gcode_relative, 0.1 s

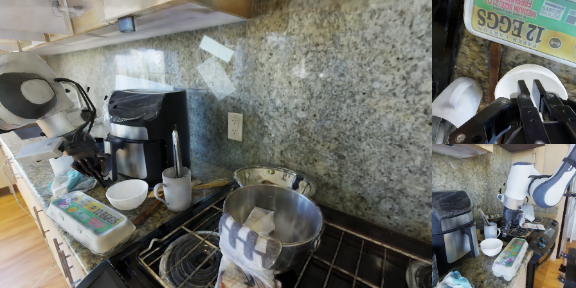R 500 100 130, 30 -14 -94, -36 90 -25, 13. Camera 304 -472 427, 72 61 -33, 65 -76 0

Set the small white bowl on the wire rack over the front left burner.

G91 G1 X5.3 Y17.2 Z-0.4 A-0.6 B1.1 C2.6 S31.6
